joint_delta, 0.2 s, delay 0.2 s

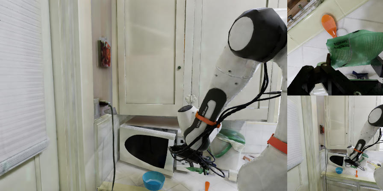R joints -40 0 18 -148 -39 151 91, 417 -204 117, -1 -33 -95, 98 16 -6, 69. Camera -64 418 568, 85 -52 -11, -52 -85 1

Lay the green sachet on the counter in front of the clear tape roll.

R457477464457383543599459
